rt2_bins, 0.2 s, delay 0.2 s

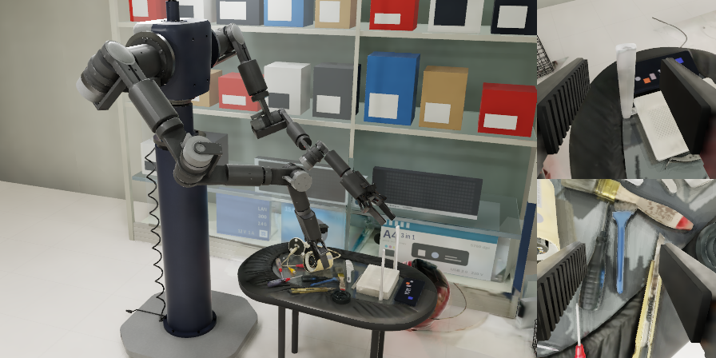R 566 -133 90, 26 22 -94, 66 -76 0, 49. L 739 36 193, 76 -32 -57, -39 -92 -1, 49. Camera 953 -1674 947, -33 88 -34, 94 35 0

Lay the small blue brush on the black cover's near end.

0 129 130 123 128 128 128 85 128 128 128 128 128 128 83
